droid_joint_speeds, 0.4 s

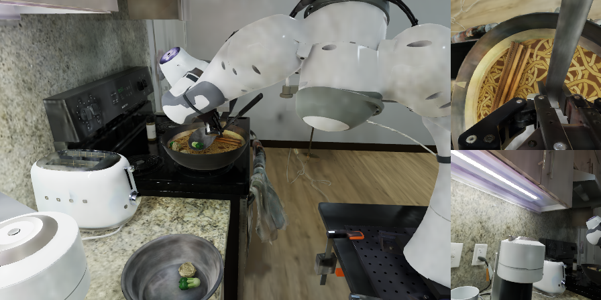R joints 22 66 -70 -91 26 119 -39, 526 -436 142, -36 -47 -81, 1 86 -50, 19. Camera 462 489 491, 4 -91 -41, -100 -5 0

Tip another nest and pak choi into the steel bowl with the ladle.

[0.06, 0.09, 0.01, 0.03, -0.01, -0.02, 0.11, 1.00]
